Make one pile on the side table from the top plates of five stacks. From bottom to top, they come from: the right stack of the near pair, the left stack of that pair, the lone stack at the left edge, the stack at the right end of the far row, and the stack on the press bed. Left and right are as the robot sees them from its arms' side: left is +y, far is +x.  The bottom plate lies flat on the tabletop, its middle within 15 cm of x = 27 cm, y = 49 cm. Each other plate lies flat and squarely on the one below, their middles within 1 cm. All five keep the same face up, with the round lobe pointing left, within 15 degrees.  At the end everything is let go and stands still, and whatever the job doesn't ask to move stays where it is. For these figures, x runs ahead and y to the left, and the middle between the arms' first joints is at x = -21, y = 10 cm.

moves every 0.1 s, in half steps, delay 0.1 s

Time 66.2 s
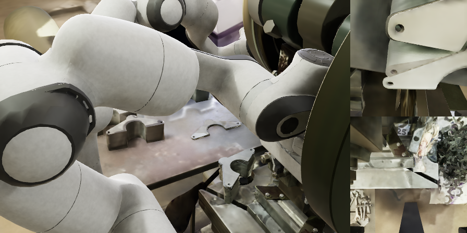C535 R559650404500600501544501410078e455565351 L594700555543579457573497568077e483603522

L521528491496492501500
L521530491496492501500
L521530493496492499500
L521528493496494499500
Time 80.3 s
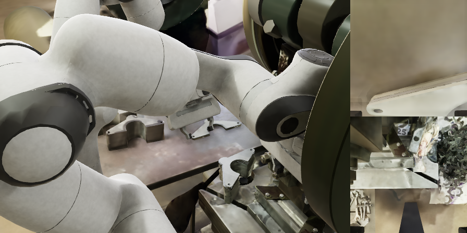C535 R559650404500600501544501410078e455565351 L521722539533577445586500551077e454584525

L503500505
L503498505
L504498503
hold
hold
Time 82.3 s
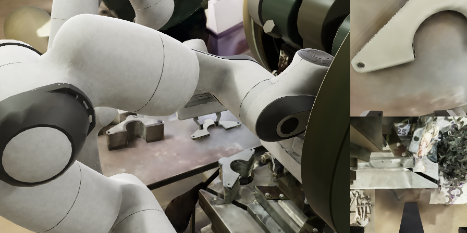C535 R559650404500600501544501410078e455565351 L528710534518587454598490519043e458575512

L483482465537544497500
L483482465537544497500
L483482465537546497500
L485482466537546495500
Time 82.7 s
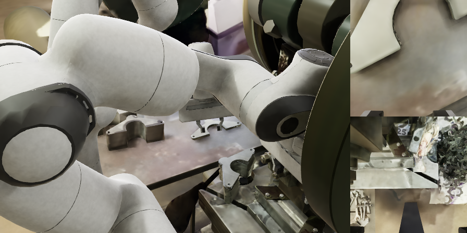C535 R559650404500600501544501410078e455565351 L529711529514593465599484497041e460573508

L485480466537546495500
L484480468537544495500
L484480468537544495500
L484480468537544495500
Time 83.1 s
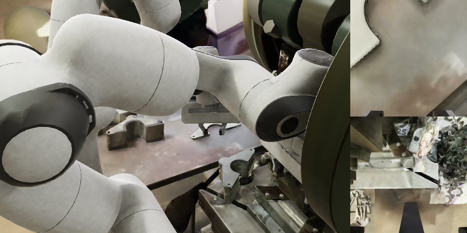C535 R559650404500600501544501410078e455565351 L531711525512596475595482476041e461572505

L484480468537546495500
L484480470537544495500
L486480470537544495500
L488478470537542493500
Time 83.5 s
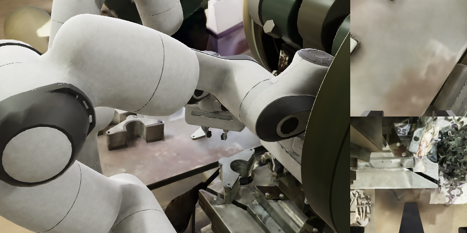C535 R559650404500600501544501410078e455565351 L533711520513599490585484451041e464571500

L488478468537540493500
L491476464535538493500
L498478457533538493500
L507480448530538490500
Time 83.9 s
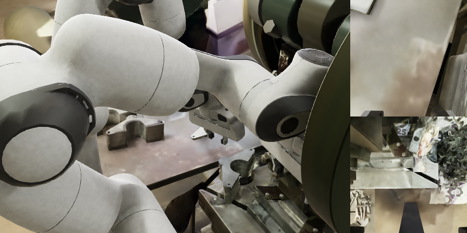C535 R559650404500600501544501410078e455565351 L534711518516599504571492430041e469570493

L520488440523532491500
L527498437517526490500
L528508441511520493500
L523518453507514495500
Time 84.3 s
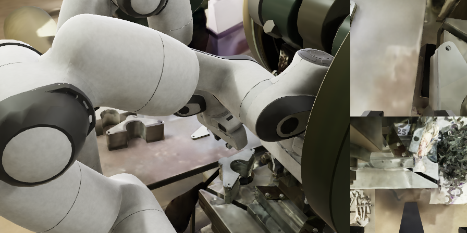C535 R559650404500600501544501410078e455565351 L539709511522596515558499418041e475570481

L517524466503508496500
L515524478
L512520484500500498500
L510518483
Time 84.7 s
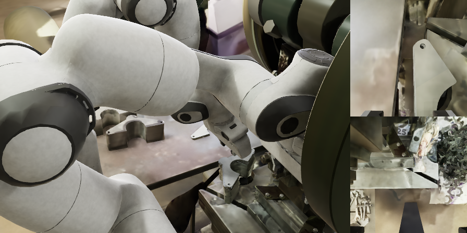C535 R559650404500600501544501410078e455565351 L542711506525596516552501415041e479572476

L511516481498500498500
L511514479
L509514481
L509514481
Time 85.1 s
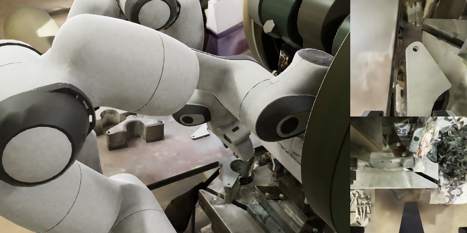C535 R559650404500600501544501410078e455565351 L544712505526595517550501414041e481574475

L505514480
L502512482
L500512482
L498510484
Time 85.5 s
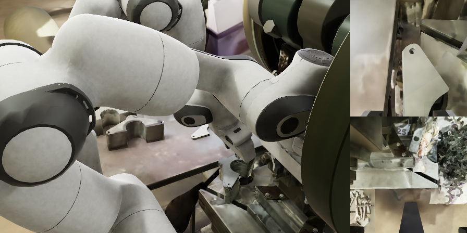C535 R559650404500600501544501410078e455565351 L546713505526595517550502413041e482574474

L498510484
L496510483
L496508485
L495506491
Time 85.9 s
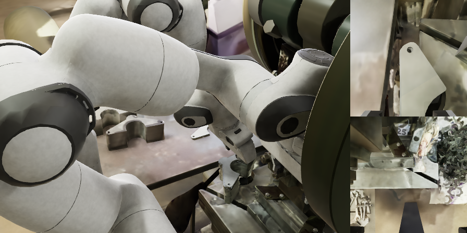C535 R559650404500600501544501410078e455565351 L546713504526595516551501414041e483575474

L497502495
hold
hold
L498498502
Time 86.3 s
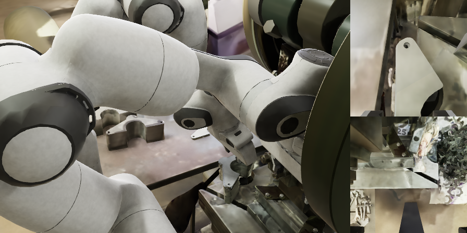C535 R559650404500600501544501410078e455565351 L546714503526595516552500415041e483575474

L497496504
L497496504
L497496504
hold
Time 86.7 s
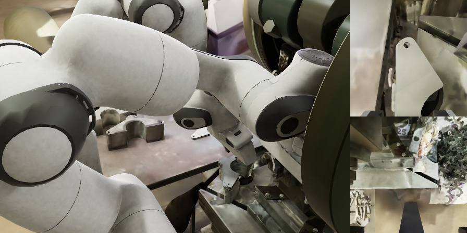C535 R559650404500600501544501410078e455565351 L545714503526595515552500414041e483575474

hold
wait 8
L500502498502502498500
L500506498
L500510498
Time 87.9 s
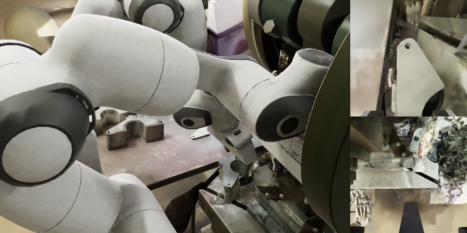C535 R559650404500600501544501410078e455565351 L546714503526595515552500414041e483575474

L498514500
L498516502
L497518504
L497520504
L497520504
L499520504
L499522504
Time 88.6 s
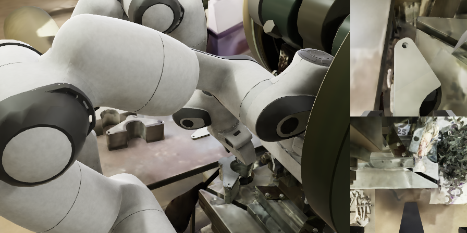C535 R559650404500600501544501410078e455565351 L545714502527595515551499414041e484575474

L499520504
L501520504
L503514505
L506508503
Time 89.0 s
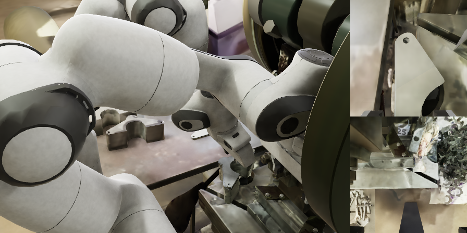C535 R559650404500600501544501410078e455565351 L545716502527595515551500414041e485577473

L508502503
L508498503
L506496503
hold
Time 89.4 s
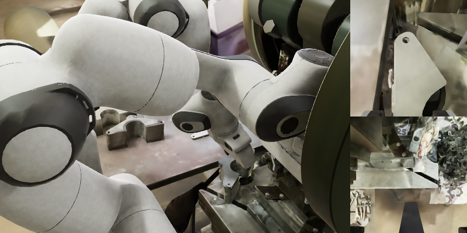C535 R559650404500600501544501410078e455565351 L545717503527595516551500414041e486578473

hold
hold
hold
L498500500500500502495
L498500500500500502495
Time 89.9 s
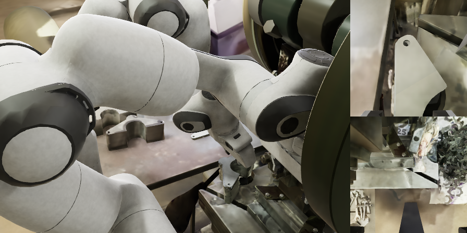C535 R559650404500600501544501410078e455565351 L546717503527595516552500414040e486578473

L498500500500500502490
L498500498500500502490
L498500498500500502495
L498498498500502500490
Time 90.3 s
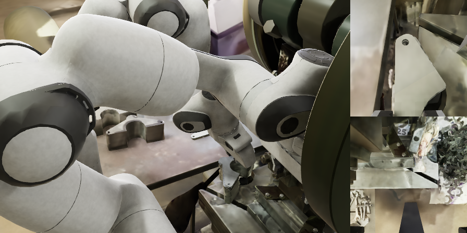C535 R559650404500600501544501410078e455565351 L546717503527595516552500414026e486578473

L498498498500502500495
L498498498498500500495
L498498498498500500495
L498498498498500500505
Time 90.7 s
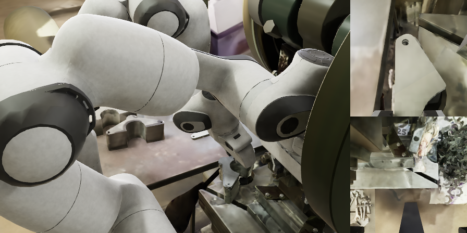C535 R559650404501600501544501410078e455565351 L546717503527595516551501414025e486578473

hold
hold
hold
L498498498500500500514
L498498498500500500513
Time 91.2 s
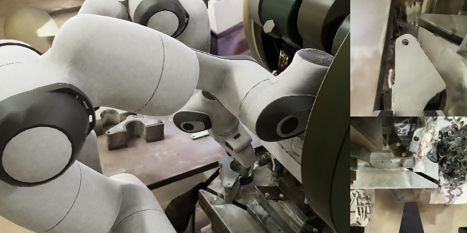C535 R559650404501600501544501410078e455565351 L546717503527595516551500414026e486578473

L498498498500500500511
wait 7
L500496500
L500494500
L500494500
L500494500
L500494500
L500494500
L498494500
L498494502
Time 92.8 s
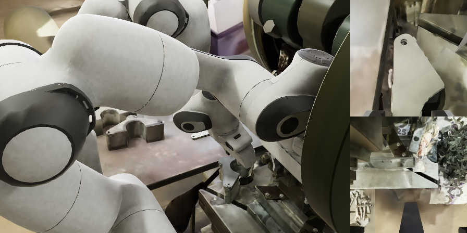C535 R559650404501600501544501410078e455565351 L546717503527595516551500414038e486577473

L496496499
L496498499
hold
hold
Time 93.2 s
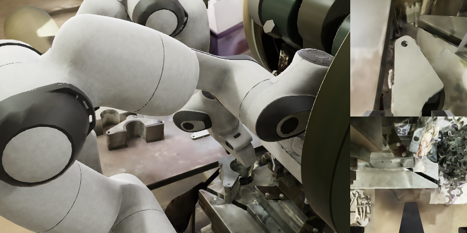C535 R559650404501600501544501410078e455565351 L546716503527595516551500414038e486577473

hold
hold
hold
L500502500
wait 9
L502502500500500500495
L502502500500500500495
L502502500500500500490
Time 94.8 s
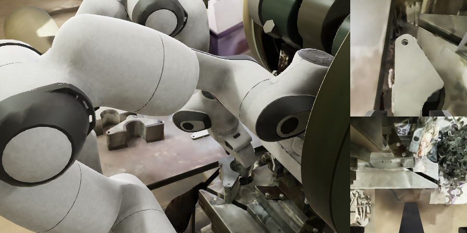C535 R559650404501600501544501410078e455565351 L545716503527595516551500414032e486577473

L502502500500500500490
L502502500500500500495
L502502500500500500496
L502502500500500500491
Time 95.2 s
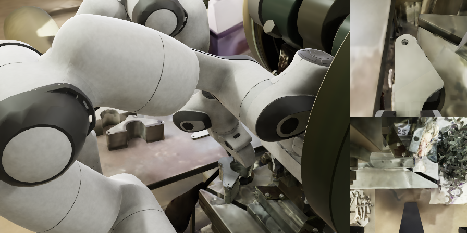C535 R559650404501600501544501410078e455565351 L545716503527595516551500414019e486577473

L502502500500500500493
L502502500500500500509
hold
hold
